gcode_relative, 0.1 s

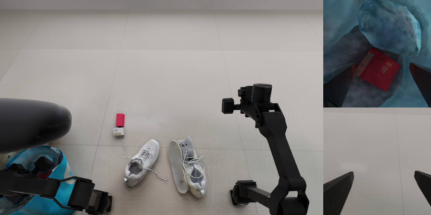R 358 -313 285, 77 0 -64, 0 -100 0, 86. L 105 562 147, 38 15 -91, 75 -63 20, 76. Camera -87 34 954, 54 -1 -84, -4 -100 -2

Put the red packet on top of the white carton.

T2 G91 G1 X-0.5 Y-0.8 Z-2.6 A0.0 B1.2 C-1.7 S85.8
